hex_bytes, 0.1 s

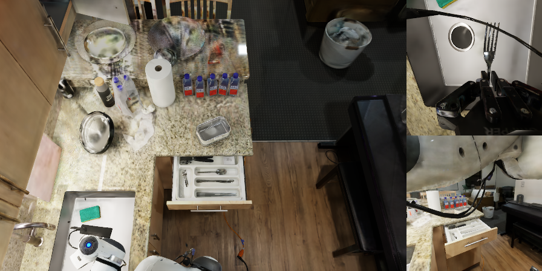R -493 1518 152, -21 98 2, 97 21 -9, 10. Camera 1585, 0 89 46, 100 -1 0

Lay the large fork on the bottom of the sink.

8047FF806800800800FE8
